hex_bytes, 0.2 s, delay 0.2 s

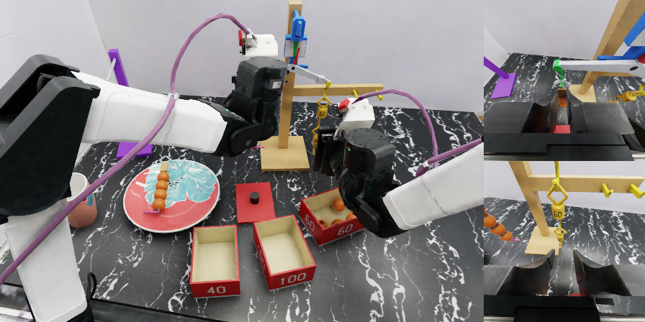R 181 444 519, -4 12 99, 100 -1 4, 42. L 15 353 569, -2 17 99, 100 2 2, 15. Camera 552, -1 68 73, 100 2 0

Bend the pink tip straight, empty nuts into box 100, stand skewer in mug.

80080080080080080087D7FB7F27488068087FBFFF
